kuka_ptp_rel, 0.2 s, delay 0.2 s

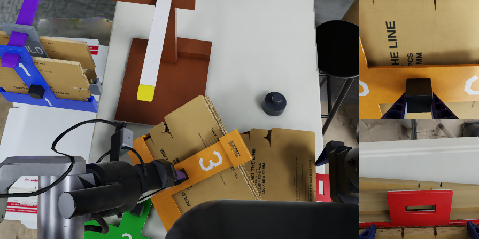R joints -39 -82 53 -118 -78 62 50, 275 -272 89, 0 10 -100, -100 7 1, 95. L joints -51 73 -72 -141 37 41 -27, 270 47 159, 32 -56 -76, 26 -72 64, 26. Camera 121 38 891, 36 1 -93, 3 -100 0

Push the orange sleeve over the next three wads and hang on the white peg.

R: PTP_REL {A1 0.02, A2 0.00, A3 -0.02, A4 0.02, A5 0.01, A6 0.05, A7 -0.03}
R: GRIP(95.0)
L: PTP_REL {A1 16.67, A2 -1.07, A3 8.63, A4 1.99, A5 -17.05, A6 -6.64, A7 -8.33}
L: GRIP(8.6)
